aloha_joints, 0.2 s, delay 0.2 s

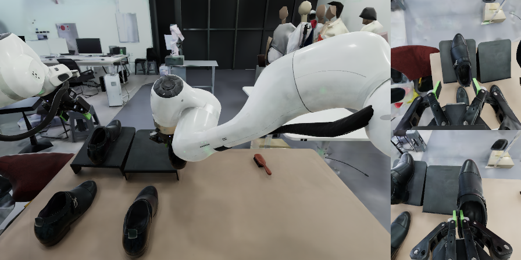R joints 21 22 27 -97 -50 141 69, 587 97 188, 59 13 -79, 15 -99 -5, 7. L joints 2 -4 5 -117 -18 141 21, 651 448 259, 48 -15 -86, -8 -99 12, 81. Camera -100 -15 591, 89 2 -45, 2 -100 -1
[0.034, -0.077, 0.080, -2.047, -0.311, 2.462, 0.370, 1.00, 0.364, 0.387, 0.476, -1.688, -0.877, 2.464, 1.208, 0.08]

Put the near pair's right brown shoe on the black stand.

[0.034, -0.077, 0.080, -2.047, -0.311, 2.462, 0.370, 1.00, 0.591, 0.727, 0.410, -1.179, -0.950, 2.260, 1.219, 0.00]
